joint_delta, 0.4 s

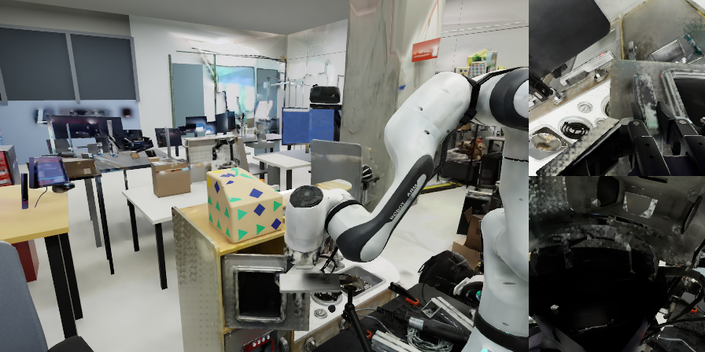R joints 42 4 10 -138 -33 139 109, 349 346 329, 28 -19 -94, 52 85 -2, 20. Camera -202 808 853, 81 -52 -26, -54 -84 0

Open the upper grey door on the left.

R548556534586551413655480
